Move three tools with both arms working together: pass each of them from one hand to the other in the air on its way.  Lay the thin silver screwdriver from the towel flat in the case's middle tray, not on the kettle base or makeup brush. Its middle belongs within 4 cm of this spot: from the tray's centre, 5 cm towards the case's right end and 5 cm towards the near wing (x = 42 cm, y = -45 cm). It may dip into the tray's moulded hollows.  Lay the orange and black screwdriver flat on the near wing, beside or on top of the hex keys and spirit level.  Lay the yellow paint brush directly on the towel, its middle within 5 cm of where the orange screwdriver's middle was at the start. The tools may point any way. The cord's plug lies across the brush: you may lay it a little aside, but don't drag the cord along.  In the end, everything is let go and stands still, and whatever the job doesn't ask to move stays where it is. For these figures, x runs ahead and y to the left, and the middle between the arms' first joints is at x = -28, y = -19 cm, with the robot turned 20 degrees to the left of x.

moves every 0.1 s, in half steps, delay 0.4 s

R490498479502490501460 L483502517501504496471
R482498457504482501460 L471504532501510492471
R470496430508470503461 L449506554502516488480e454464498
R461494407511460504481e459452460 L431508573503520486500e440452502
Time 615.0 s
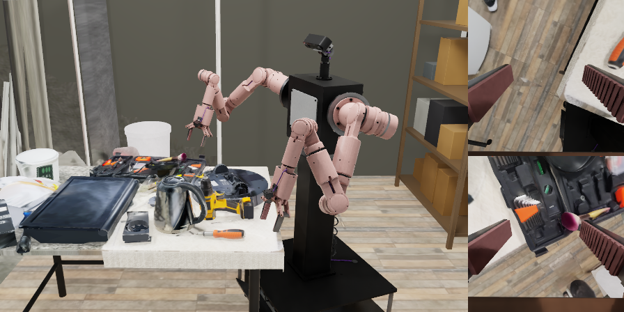C520 R448681778470595487416480551081e482652823 L524680569472595488462501592081e575654565

R459492398512456502495e459448449 L424506579501522485500
R455492394511454504500 L422508580502522484500
R456494392511454504500 L424518581502524482500
R457498391511454504500 L423526583504524482500e433446550
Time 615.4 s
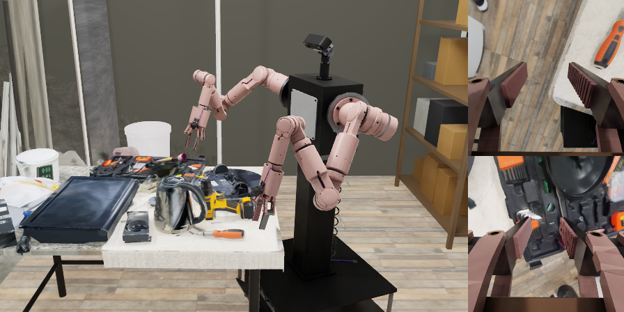C520 R442680763472595486407476529032e478647816 L513682580479597492472502596052e566649568

R455504390512456502500 L433542572502522482500
R458514393512454502500 L438548565501522485500
R462516401510458502500 L458542546502516488500
R464518406512462502500 L474534531501510492500
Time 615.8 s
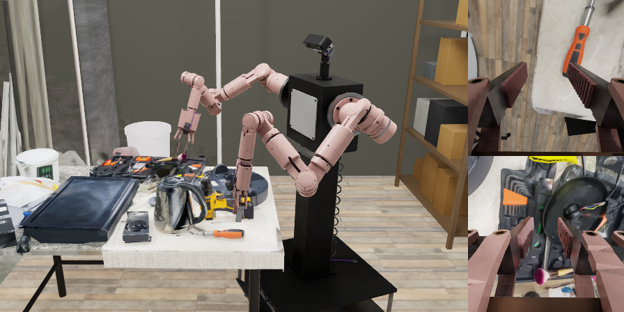C520 R432679741474595486404472491032e472637801 L495686598491600497490502600052e551639577

R475518429508472503500 L489516513499504496500
R486512452504480501500 L502506501
R492508476502490501500 L503504499
R501504496 L504504499
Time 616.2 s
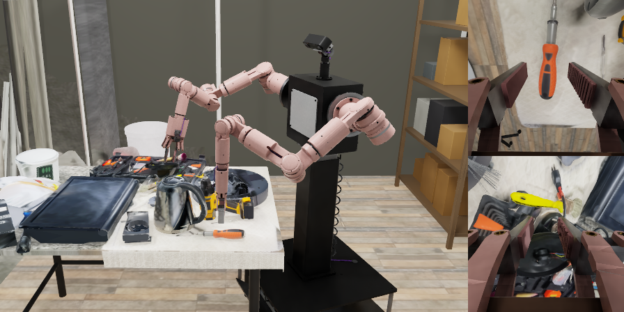C520 R422682719476596486414472457032e471628784 L485694608499600499504501600052e542631586

L504502499
R500504500
R500504500
R500504500
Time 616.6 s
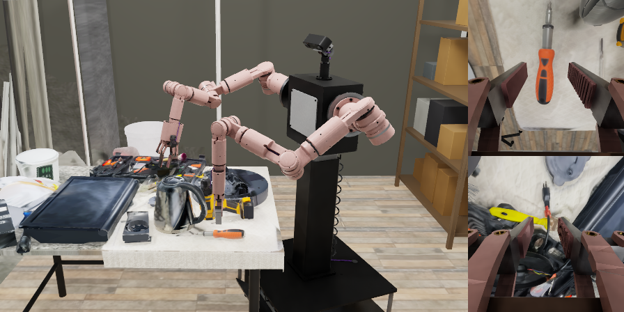C520 R420683712476596485419472449032e472623776 L484695609500600499504501600052e541630588

hold
R495518496 L503518499500502500500
R491534490 L505534498500506500500
R491542488501500498494 L508540496500506500500
R490546488501500498494 L506542494500506500500
R491542490 L506536496
R494538494 L503528499
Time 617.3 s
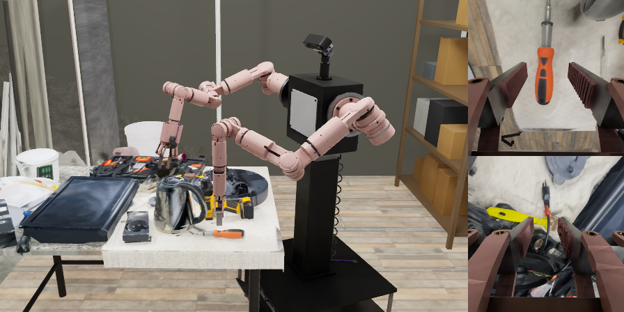C520 R419686711476596485419472449032e473624775 L485698610500600500506500600052e542632587

R494534494 L500526500
R495530496 L502526501
R499516497500500500474 L503514499501500498460
R501504498500500500474 L503504499501500498460
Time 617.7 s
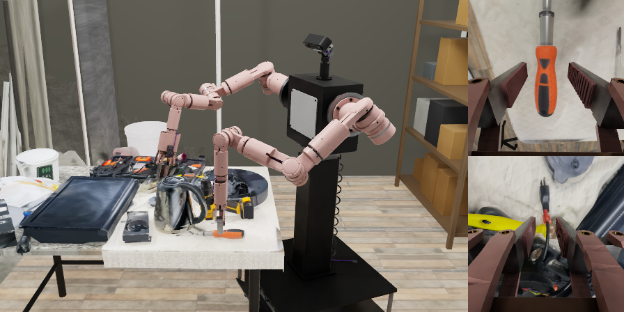C520 R417695709477596486418472449026e475624772 L486705609500600500509500600052e544636587

R500500500500498500486 L500500500500500500460
R500500500500498500495 L499500502500500500475
R500500500500500500495 L499500502500500500475
R500500500500500500495 L500500500500500500475
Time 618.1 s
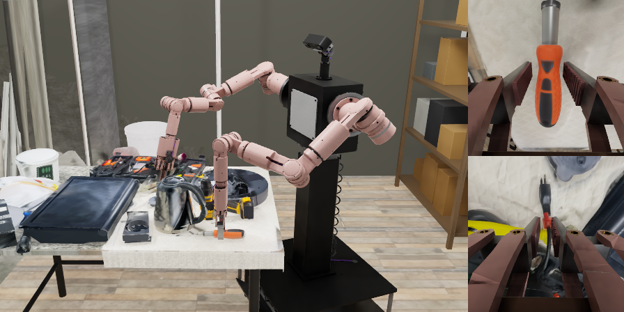C520 R416699708477596486418473449006e476625771 L486709608501600499509501600026e545637587

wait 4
R508492490500492500495 L499486502500496500490
R518486481500482500495 L499472502500492500490
R527492472500484500495 L498454506503488499490
R533498463500490500495 L498442510503484499490
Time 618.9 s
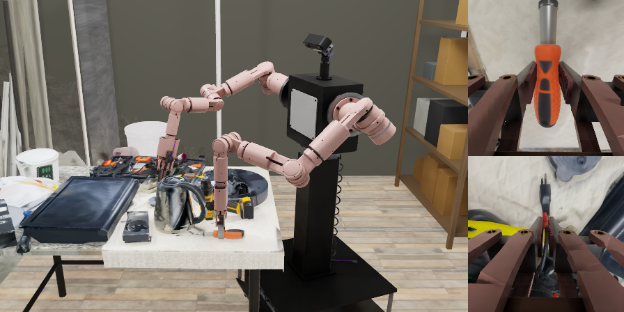C520 R416699708477596486419473449006e476625771 L486709608501600499509501600026e545637587

R526506469500492500495 L506432517501476498490
R518512481 L515426524503470497490
R510508491500498500525 L518426532504468495490
R503502497500498500525 L524430534504466495490
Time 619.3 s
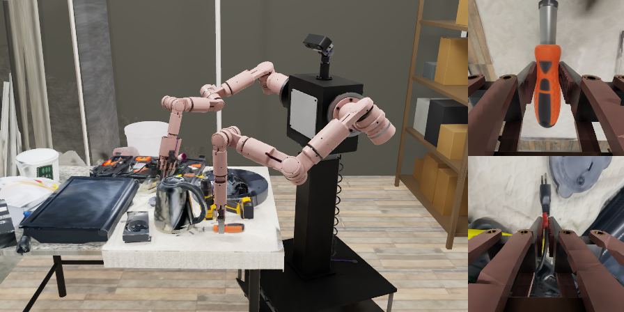C520 R421698702478596483424472441006e477625769 L486701609501600500499500600026e543634588

R500500500500500500519 L523440547504464495490
L522448557504462495490
R507474505 L519458564504460495490
R512450509 L518470568504460495490
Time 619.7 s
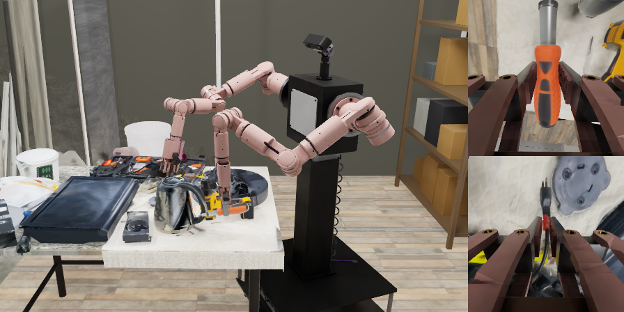C520 R424699700479596483426473439026e478626768 L491685615505600503473498596026e540629592

R535432509497510497531 L517478576504462495490
R564420506495522492531 L516484580504464495490
R585430499492532486519 L515488582504462495490
R598438489489540483500 L514492584505462493490
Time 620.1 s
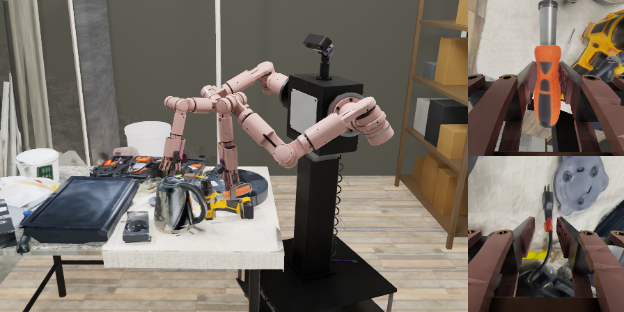C520 R425694701479596482426473438029e477626769 L496676629507599508444497583026e538628601

R607444488489540483500 L515492582506462494490
R609444488489542483500 L514490578504462495490
R605442485489540483500 L511494568504468495490
R606444483490540481500 L511494557503474497490e501498520
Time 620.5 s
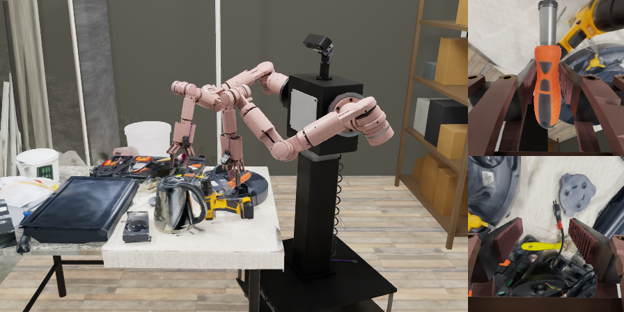C520 R443678701484597482411478461059e477626769 L499673647508599513422498562026e538628613

R610452474488542481500 L509496539501482498490e499496504
R610456466487542483500 L506498525501488498490
R612464456489534490500 L502498513501494498490
R613472447489526496500 L501500504
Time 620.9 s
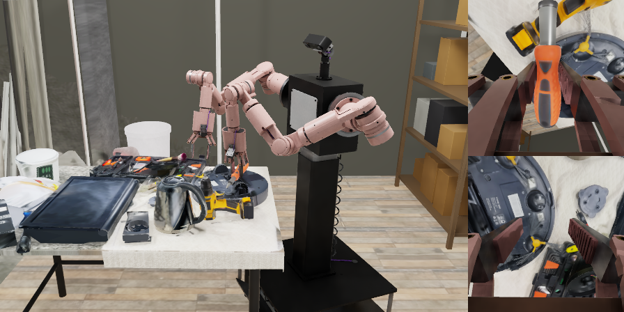C520 R467666698491597478401490494059e483628763 L502671662507598518408500539026e539628622

R606482443489520500500 Le495496483
R598488440493516502500 Le493496478
R574492455496512501500
R550496467496506501500e525492484
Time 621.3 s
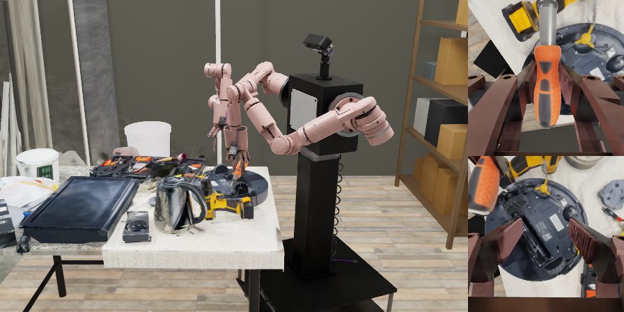C520 R491658690493595471403500524059e494629752 L503671665508598519406501534026e539628623

R525500484e506494496
R505500498
hold
hold
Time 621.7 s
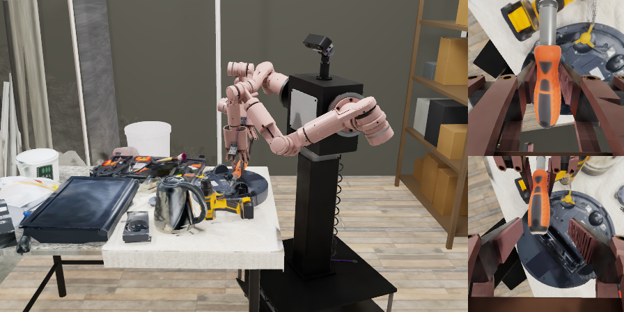C520 R506657680488594468406500534059e505629744 L502671665507598519406501534026e538627621

hold
hold
R498514495500500500493
R497530490500500500493
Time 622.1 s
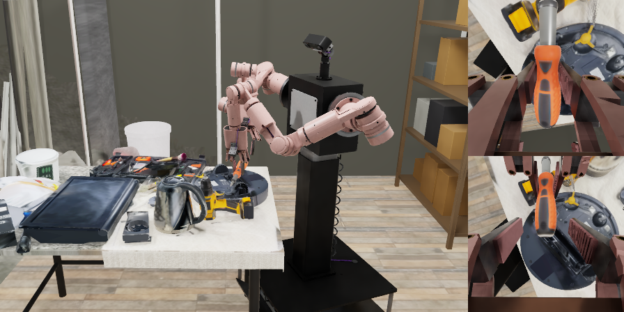C520 R507657680488594468406499533059e505629744 L503671665508598519406501534026e538627621

R495538490500500500495
R496542488
R497538490
R498532493
R499518496500500500460
